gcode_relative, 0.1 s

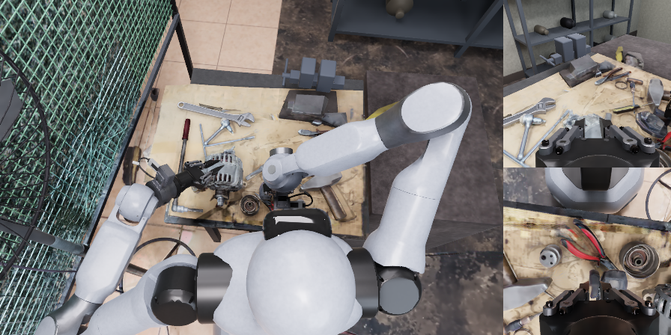R 300 -22 102, 14 1 -99, -1 100 0, 16. L 378 155 177, 54 -68 -50, -78 -62 0, 21. Camera -37 57 1161, 38 0 -93, -4 -100 -1

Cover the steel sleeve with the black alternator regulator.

T1 G91 G1 X-2.3 Y5.1 Z-2.1 A-0.4 B-0.4 C-0.6 S0.0
T2 G91 G1 X0.0 Y0.0 Z0.0 A0.0 B0.0 C0.0 S20.4
